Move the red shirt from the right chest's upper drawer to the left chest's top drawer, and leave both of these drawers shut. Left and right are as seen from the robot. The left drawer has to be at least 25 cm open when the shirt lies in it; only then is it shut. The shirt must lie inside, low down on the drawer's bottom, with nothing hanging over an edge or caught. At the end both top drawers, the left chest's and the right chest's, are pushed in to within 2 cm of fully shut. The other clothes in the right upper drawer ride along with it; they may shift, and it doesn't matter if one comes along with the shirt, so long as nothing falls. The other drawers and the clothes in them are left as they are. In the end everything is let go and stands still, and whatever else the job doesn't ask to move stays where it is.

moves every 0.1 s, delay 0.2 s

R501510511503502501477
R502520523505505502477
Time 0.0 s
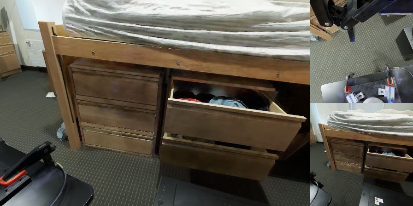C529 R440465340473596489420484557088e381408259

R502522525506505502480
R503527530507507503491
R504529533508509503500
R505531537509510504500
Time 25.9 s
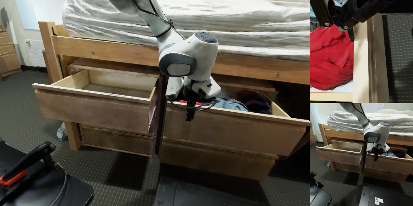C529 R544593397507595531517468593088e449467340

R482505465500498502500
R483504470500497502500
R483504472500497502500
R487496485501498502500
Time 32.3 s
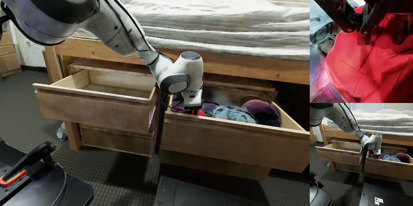C529 R555609412525593527577464553045e447500343

R504511492503502501500
R503511492502502500500
R503511492
R503511492
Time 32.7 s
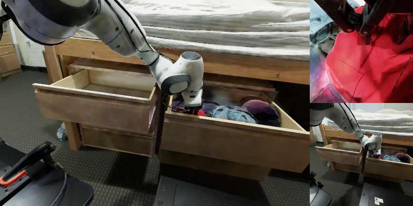C529 R555609412525593527577464553045e448500342

R503511492
R503511492502502500500
R503511492502502500500
R503511492502502500500
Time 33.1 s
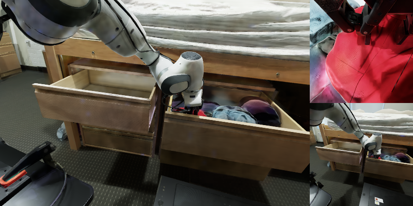C529 R555609412525593527577464553045e448500342

R503511492502502500500
R503511492502502500500
R503511492502502500460
R503511492502502500460
R502511492502502501460
R501514490501502501469
R500515489501502501479
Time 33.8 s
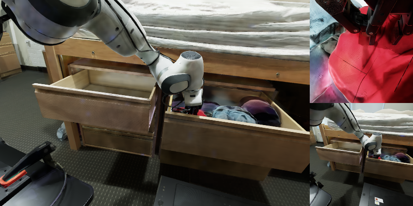C529 R556608413526593527576463553026e448500342

R500516488501502502489
R500515489501502502489
R499514489500502501489
R499514489
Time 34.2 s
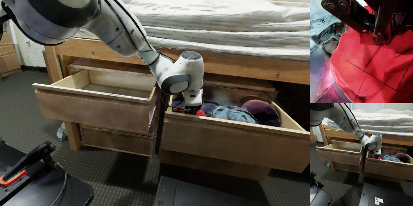C529 R556608413526592528577463552011e448500341

R499514489
R499514489
R499514489
R499514489
R499514489
R499509489
R499504489
R499498489
R499492489
R499483489
R499473489
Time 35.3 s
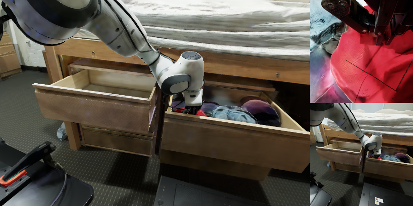C529 R556608413526592528577463552011e448500341

R498456491
R497440494
R496426495
R495418495
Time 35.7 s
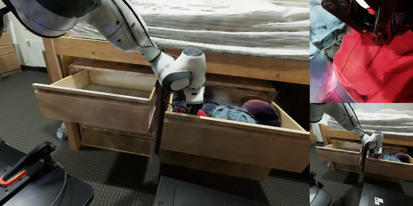C529 R557604412526593527578463551011e448494343

R493415493
R491415490
R489437489
R488458488499498503490
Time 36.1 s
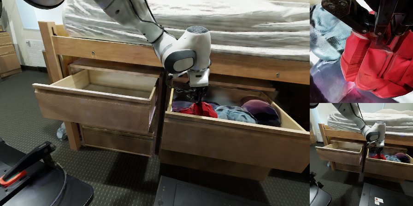C529 R559585413527592528578462550011e447480345

R488477489
R490488489
R493490491
R494488494
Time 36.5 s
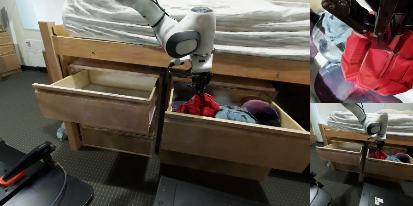C529 R558575412525593528579463550011e445469345

R495486496
R496488497
R497493497
R498499497
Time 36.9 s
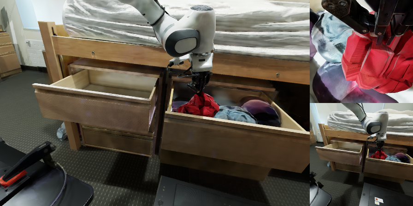C529 R557573411525593528578464552011e444467345

R499503498
R500504500
R501503502
R502502503
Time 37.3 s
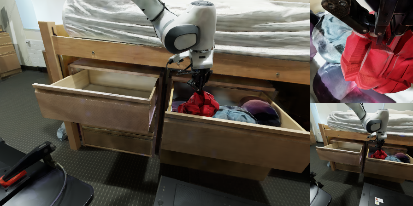C529 R556571410524593527578464552011e444464345

R503502502
R503502502
R503502502
R503502502
R503502502
R503501502
R503501502
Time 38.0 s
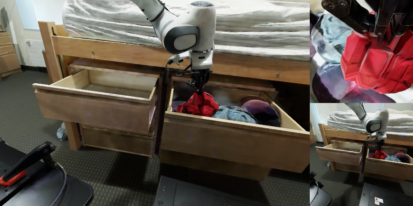C529 R555572410524593528578465552011e444464345

R503500502
R503500502
R503500501
R503500500
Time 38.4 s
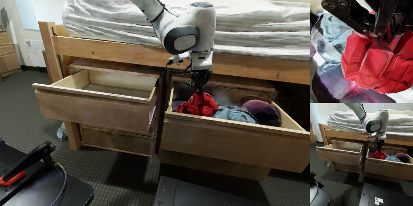C529 R556572410524593528578464552011e444465345

R502500499
hold
hold
hold
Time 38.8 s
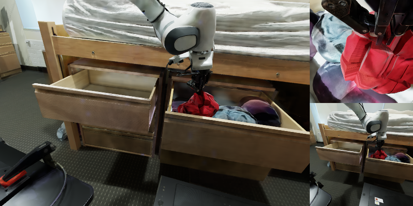C529 R556572411524593528578464552011e444465345

hold
hold
hold
hold
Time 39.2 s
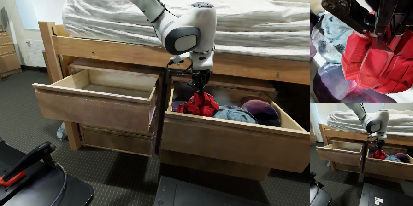C529 R556572410524593528578464551010e444465345

hold
hold
hold
hold
hold
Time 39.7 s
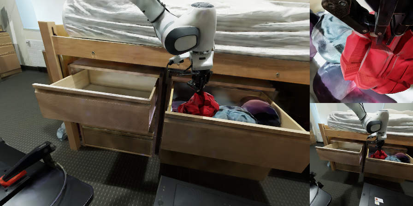C529 R556572410524593528578464551010e444465345

hold
hold
hold
hold
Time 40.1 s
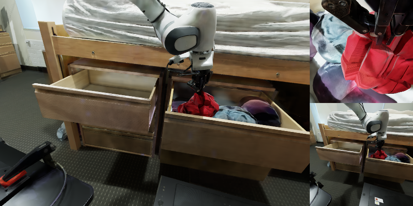C529 R556572410524593528578464551010e444465345

hold
hold
hold
hold
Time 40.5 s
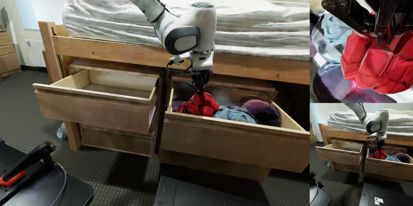C529 R556572410524593528578464551010e444465345

hold
hold
hold
hold
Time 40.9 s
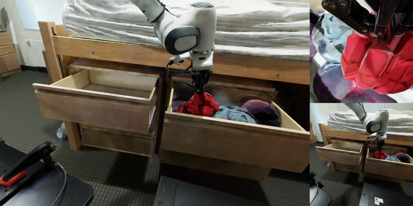C529 R556572411524593528578464551010e444465345

hold
hold
hold
hold
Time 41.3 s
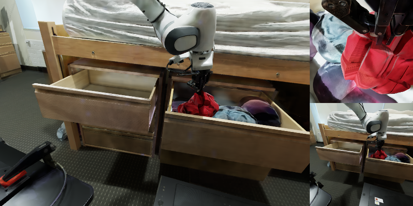C529 R556572411525593528578464551010e444465345

hold
R497484502
R494468504
R488447507
R481430508
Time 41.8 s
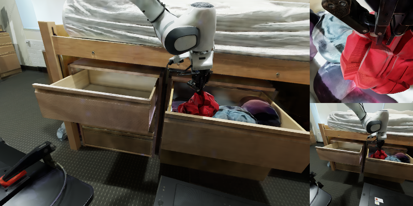C529 R556571411525593528578464551010e443464345

R462432510498500502490
R445440512497499503490
R437462510497497504490
R435480507496496504490
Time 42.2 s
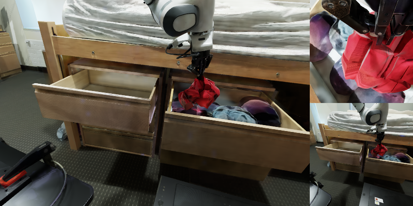C529 R553554418527591531575460552010e438455346

R440492502496496503490
R458497495496498502490
R462498496496498501490
R462497499497497500490
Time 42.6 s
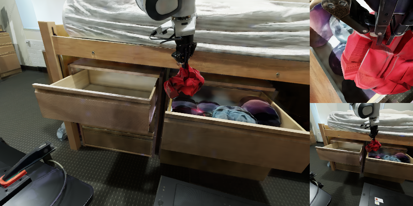C529 R536547425523592532573462557010e429444347

R458495504497496500490
R464494503497497500490
R462493504498496500490
R461493504498496500490
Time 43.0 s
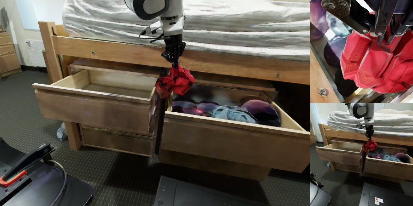C529 R525548428521592531571463560010e423440347

R457494506498496500490
R464494503498497500490
R462494505498497500490
R461494506498497500490
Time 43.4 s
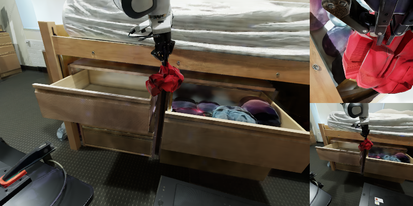C529 R514547432520593532567463564010e418437347

R458494508498497500490
R466494505
R464494506499498500490
R463494506499497500490
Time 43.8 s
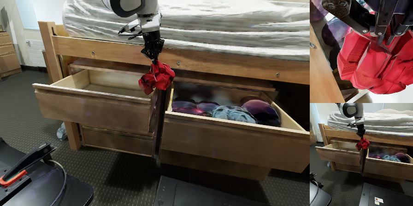C529 R502547437518593532564464568010e413435348

R459494508499497500490
R466494505
R464494507499498500490
R462494508499498500490
